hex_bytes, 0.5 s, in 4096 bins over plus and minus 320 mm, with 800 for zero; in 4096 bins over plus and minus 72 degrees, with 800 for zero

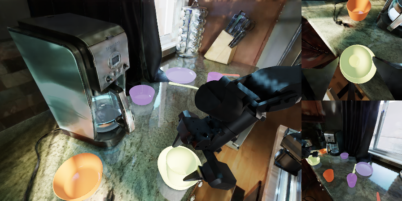R 82 340 202, -57 82 -8, -16 -1 99, 86. Camera 428, 1 61 80, 100 -1 0

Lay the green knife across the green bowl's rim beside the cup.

86F805762800800800015
